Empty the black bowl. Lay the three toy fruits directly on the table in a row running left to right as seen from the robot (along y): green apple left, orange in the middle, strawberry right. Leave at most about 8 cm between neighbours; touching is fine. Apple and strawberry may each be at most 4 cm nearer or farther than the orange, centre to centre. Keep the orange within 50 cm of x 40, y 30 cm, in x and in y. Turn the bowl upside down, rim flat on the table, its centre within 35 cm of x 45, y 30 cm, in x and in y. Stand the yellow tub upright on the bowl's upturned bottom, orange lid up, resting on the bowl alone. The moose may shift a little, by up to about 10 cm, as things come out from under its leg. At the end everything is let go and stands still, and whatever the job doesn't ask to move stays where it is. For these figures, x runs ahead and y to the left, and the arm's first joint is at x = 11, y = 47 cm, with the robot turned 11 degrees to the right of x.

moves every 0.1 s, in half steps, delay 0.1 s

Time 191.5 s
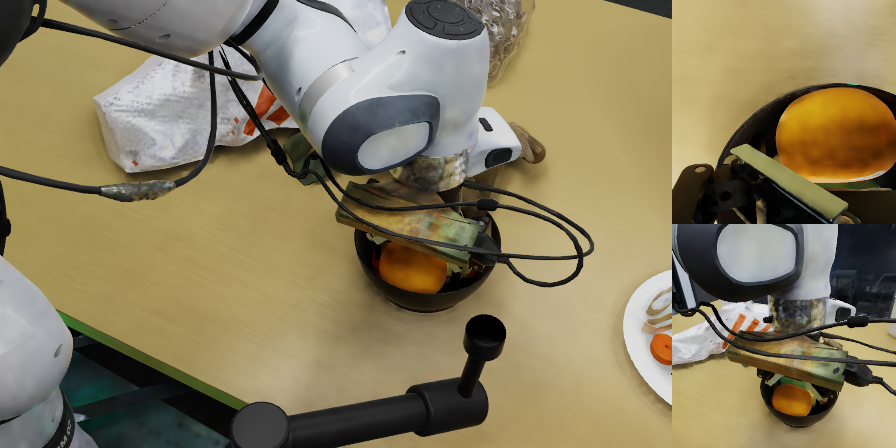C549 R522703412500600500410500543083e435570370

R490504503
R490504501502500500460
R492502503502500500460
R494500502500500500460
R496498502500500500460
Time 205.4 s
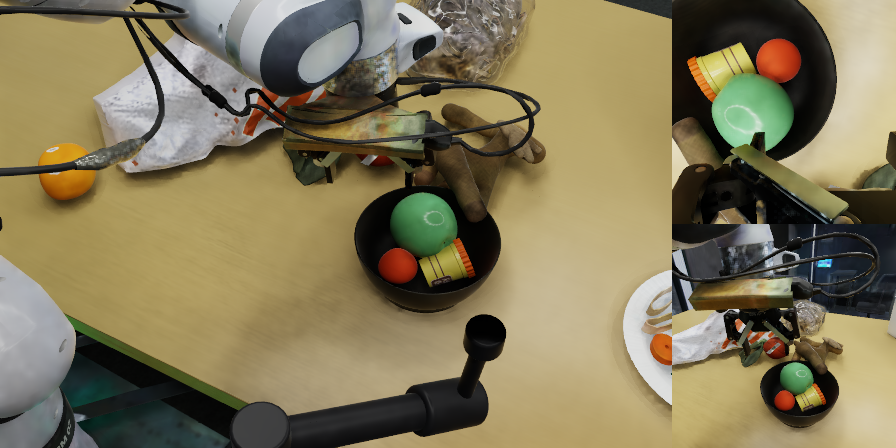C549 R512688431508600503402508517083e424568362

R569502507493472517500
R537498513497482512500
R515494515501488508500
R503492516502492506500
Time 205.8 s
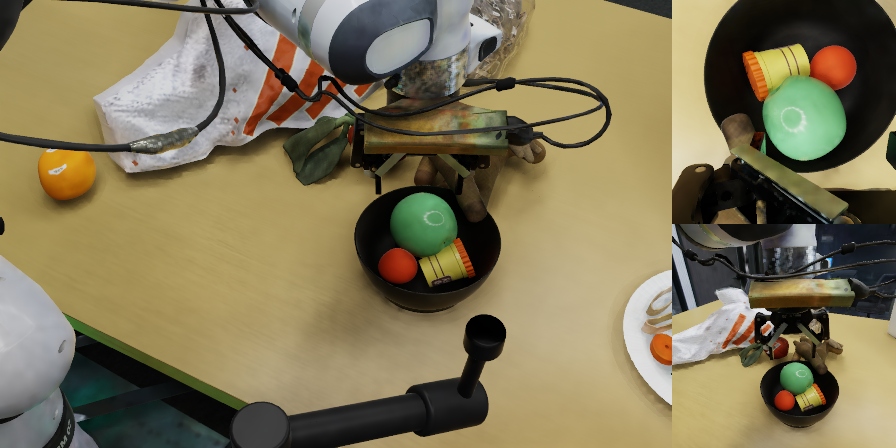C549 R523689430503600499400503504083e432570371

R495490512504494506500
R493490513504494506500
R493488513504496506500
R495490510504496506500
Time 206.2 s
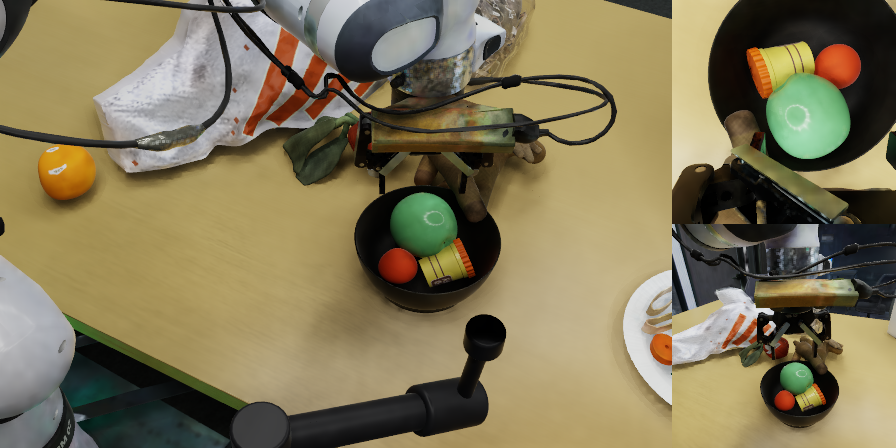C549 R523689431502600499400502503083e433570372

R497492508
R496496506
hold
hold
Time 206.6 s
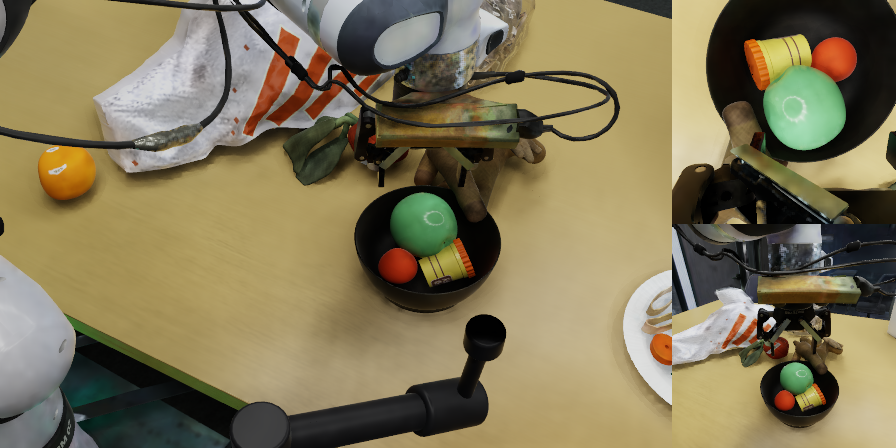C549 R523688432500600500400500501083e433570372

hold
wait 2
R499520490500496496500
R497540482500490494500
R497558484500490494500
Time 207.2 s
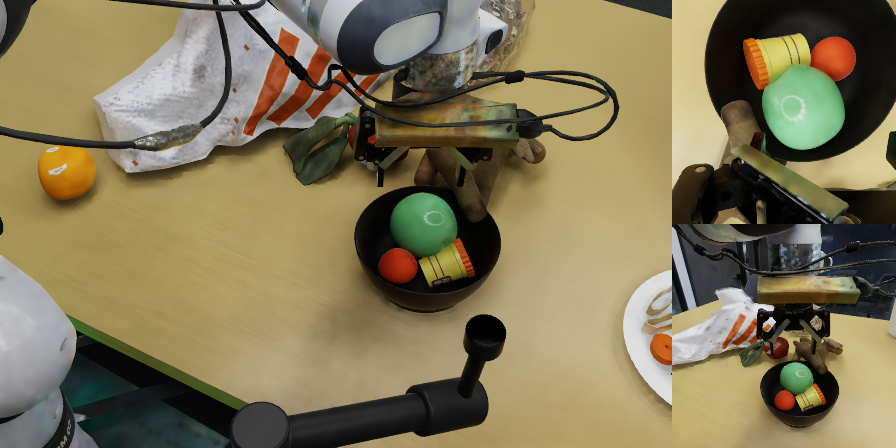C549 R523688432500600500400500500083e434570372

R501570486500492494500
R511562491500496494500
R522548494
R526540498
